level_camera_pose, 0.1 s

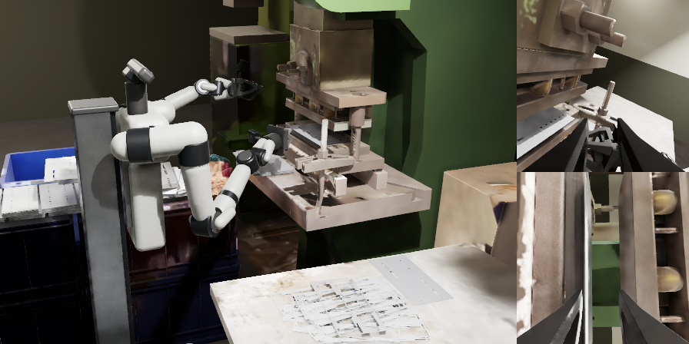R 107 595 2017, 57 -2 82, -1 -100 -2, 29. L -1 453 2120, 71 -19 -68, -69 -33 -64, 24. Camera 915, 0 34 94, 100 0 0
R527649754557498582499400498029 L500613780571481432431467436024

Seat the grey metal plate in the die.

R526649753555499584500400500030 L500613780571482432431467436024
